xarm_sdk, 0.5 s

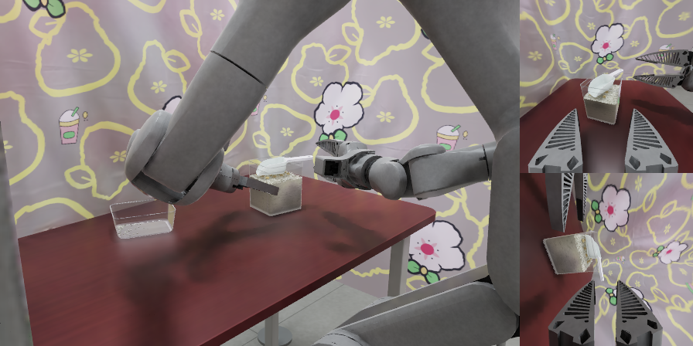R 359 -255 150, 90 -43 -9, 3 -14 99, 49. L 457 -122 83, 8 -90 -42, -100 -9 0, 119. Camera -353 692 438, 67 -69 -27, -72 -70 0
right.set_servo_cartesian([358.6, -254.7, 149.5, 95.0, -6.6, 64.0])
right.set_gripper_position(350)
left.set_servo_cartesian([456.8, -121.6, 82.5, -180.0, -65.3, -85.1])
left.set_gripper_position(842)

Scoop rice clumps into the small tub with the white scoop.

right.set_servo_cartesian([361.5, -252.0, 137.4, 91.9, 1.0, 64.3])
right.set_gripper_position(348)
left.set_servo_cartesian([473.8, -115.4, 89.8, -179.3, -61.1, -93.2])
left.set_gripper_position(850)
